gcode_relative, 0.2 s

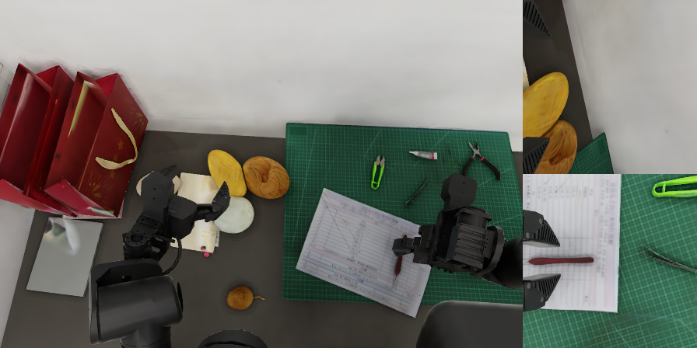R 230 -127 50, 1 1 -100, -29 -96 -1, 34. L 371 342 116, 78 -23 -59, -28 -96 0, 108. Camera 131 207 856, 32 1 -95, 5 -100 1

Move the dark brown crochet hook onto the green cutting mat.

T1 G91 G1 X0.0 Y-0.2 Z-11.1 A0.0 B0.0 C0.0 S34.1
